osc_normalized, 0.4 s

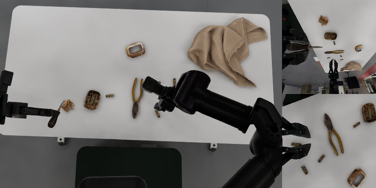R 400 -139 38, 11 22 -97, 89 -45 0, 20. L 322 254 185, 2 -75 -66, -13 -65 75, 18. Camera 180 -61 1291, 20 0 -98, 2 -100 0

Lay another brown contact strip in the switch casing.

[-0.023, -0.181, 0.003, -0.002, -0.009, -0.117, 0.57, 0.007, 0.004, -0.003, 0.082, -0.030, -0.018, 1.00]
